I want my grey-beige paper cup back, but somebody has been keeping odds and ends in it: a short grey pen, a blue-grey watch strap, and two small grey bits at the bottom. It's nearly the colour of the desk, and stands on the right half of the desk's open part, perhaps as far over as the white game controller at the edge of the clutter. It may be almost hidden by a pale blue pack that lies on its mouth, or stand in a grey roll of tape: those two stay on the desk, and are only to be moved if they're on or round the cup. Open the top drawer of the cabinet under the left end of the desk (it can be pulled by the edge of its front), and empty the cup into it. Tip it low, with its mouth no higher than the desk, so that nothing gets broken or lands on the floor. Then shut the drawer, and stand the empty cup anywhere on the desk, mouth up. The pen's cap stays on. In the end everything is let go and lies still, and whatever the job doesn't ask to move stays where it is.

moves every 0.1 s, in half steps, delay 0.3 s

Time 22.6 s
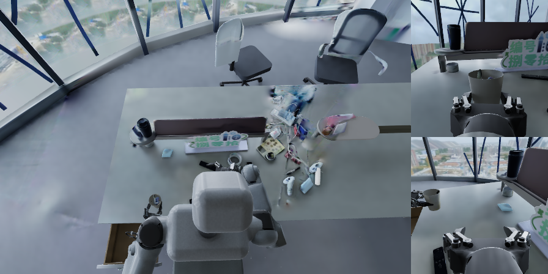C560 R497813365416550520523500597089e588799267 L419834324516525596599500483065e423749193

L445510453494486501500
L445510453494486501500
L446512451493486500500
L447512450493484500500
L450512449493486500500
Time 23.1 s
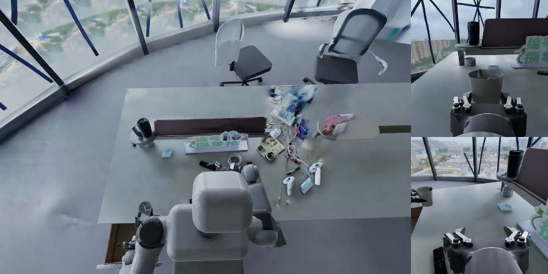C560 R497813365416550520523500597089e588799267 L405835313504528596600500496065e425743191

L450512449494486498500
L447512447493484500500e515486493
L450512449493484500500e517488493
L450512449491486499500
L449512448491486499500
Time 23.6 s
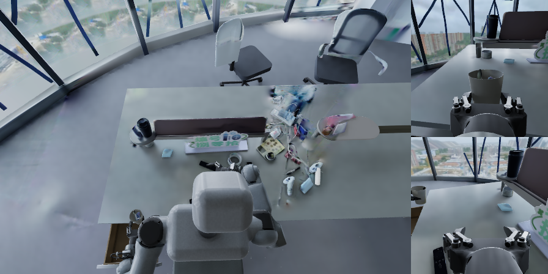C560 R497813365416550520523500597089e588799267 L391838301491534594600499510065e427739189

L449512448493486500500
L450514449493486500500
L448514445491484499500
L450512447491484499500
L452524453491486499500
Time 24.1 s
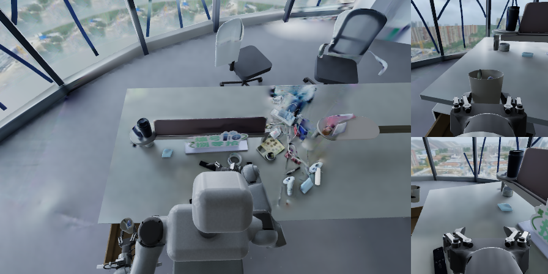C560 R497813365416550520523500597089e588799267 L378841288479540589597499523065e429735188

L453538456491486499500
L454540462491486499500
L468550479491490499500
L479564492492492497500
L487568498494494495500
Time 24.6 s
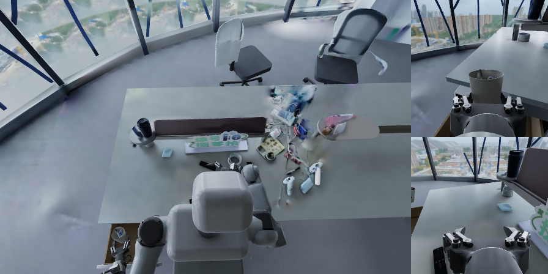C560 R497813365416550520523500597089e588799267 L366847276469547582593499536065e428736188

L490570497492494497500
L490572500492494497500
L495566504494496498500
L495542504
L497534500497498498500
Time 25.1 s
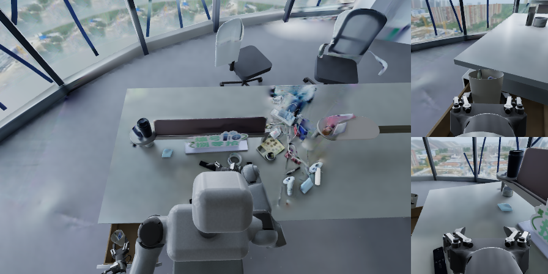C560 R497813365416550520523500597089e588799267 L361863273465554576591500542065e425745191

L496536502495498496500e483518513
L498534503
L498528503498498499500
L497524500
L499518502498498499500
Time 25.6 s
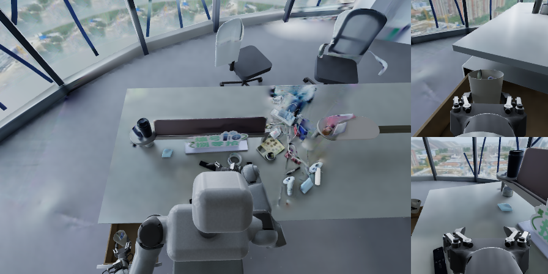C560 R497813365416550520523500597089e588799267 L360874274464558573590500544065e423752194

L499514502
L498512503
L498512503
L500512503498500499500
L500512503
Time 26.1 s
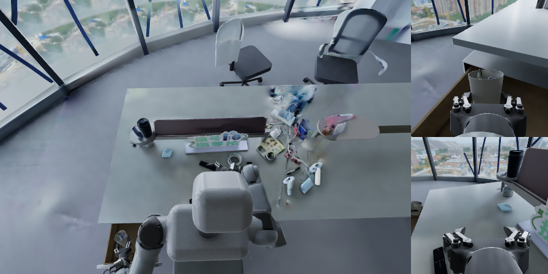C560 R497813365416550520523500597089e588799267 L359879274463559572589500545065e422755196

L499508504
L500504503
hold
hold
hold
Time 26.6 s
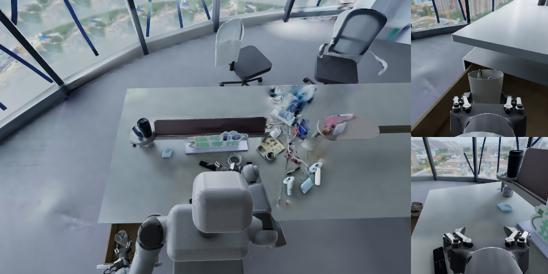C560 R497813365416550520523500597089e588799267 L359881274464560571589500546065e421757197

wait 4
L499500502487520525500
L499500502474540550500
L503498502467552563500
L506498499464560570500
L504498498463562572500
L501500496462560574500
L501498498462560574500e486494502
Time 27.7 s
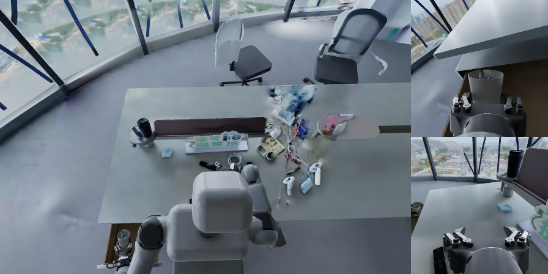C560 R497813365416550520523500597089e588799267 L359882274463560571590542511065e418755198

L503498500462562574500
L501498498464558570500
L501500496466554564500
L502500494468548558500
L502500494471544553500
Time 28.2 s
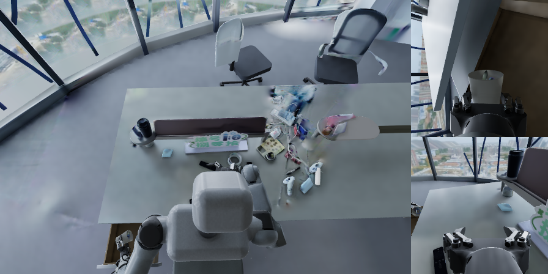C560 R497813365416550520523500597089e588799267 L358881275463559571530581449065e413754199

L504502495474540546500
L500502493477536542500
L499500494478534541500
L500502493479532539500
L501502496482530536500e503504500
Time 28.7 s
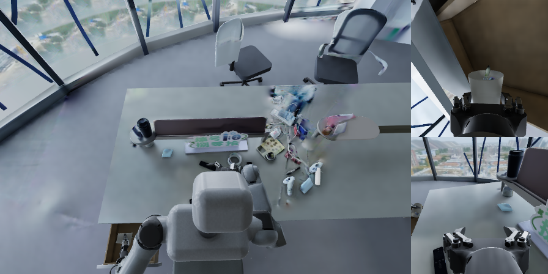C560 R497813365416550520523500597089e588799267 L358881275463559572464562430065e406752202

L501502496481528533500e514506495
L494498498492512519500
L494496501
hold
hold
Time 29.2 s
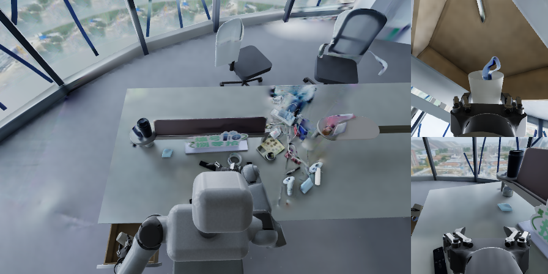C560 R497813365416550520523500597089e588799267 L359882274464560571430533437065e404752203

hold
hold
hold
hold
hold
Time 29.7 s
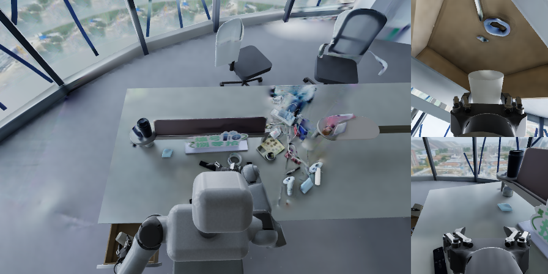C560 R497813365416550520523500597089e588799267 L359881274463560571429531437065e404752203

L500500500512480477500
L500500500525460451500
L499498502533446437500
L496496502539440429500e550512479
L499494504540438428500e547512482
L496496502540438428500
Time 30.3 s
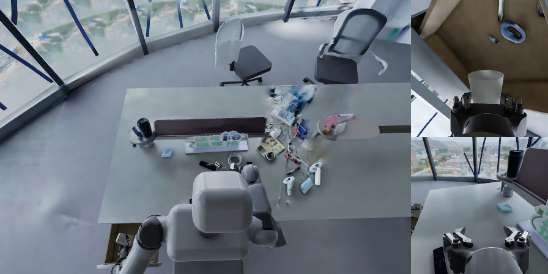C560 R497813365416550520523500597089e588799267 L359882273463560571454554430065e408753201

L499494509540438428500
L498498503538438426500
L500496507540440428500
L496496505540438428500
L498496503537442431500
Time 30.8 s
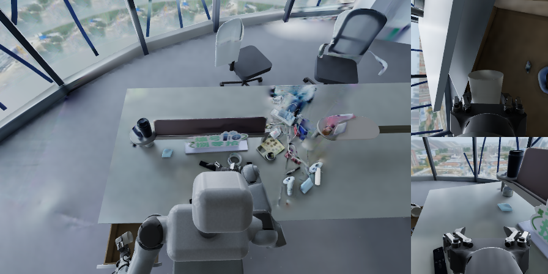C560 R497813365416550520523500597089e588799267 L359882273463560571543578455065e419755197

L499498504534446436500e502502501
L499458504528464458500e498472486
L503418502521482478500
L503400500520486482500
L503400502520486482500
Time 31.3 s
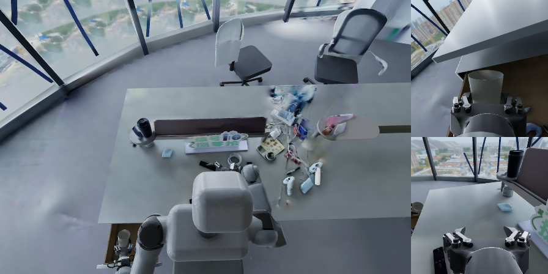C560 R497813365416550520523500597089e588799267 L359880274462559571591538517066e424756196

L504398505520486482500
L505398504520486482500
L507412525522490486500
L508426547524492490500e499470494
L511456567524496498500e490504503
